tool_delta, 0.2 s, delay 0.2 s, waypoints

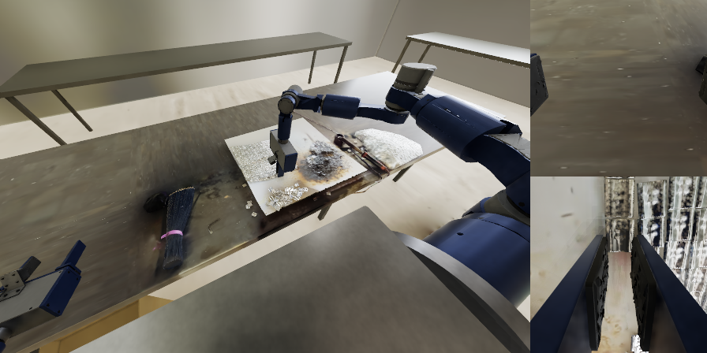R 65 550 486, 0 100 0, -32 0 95, 12. L -529 459 124, -40 36 85, 91 1 42, 86. Base. Head -25 50. Camera 594, 0 76 64, 100 0 0

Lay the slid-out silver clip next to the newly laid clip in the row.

R500500500500500499507 L500500500500499500500 B500500500 E500499
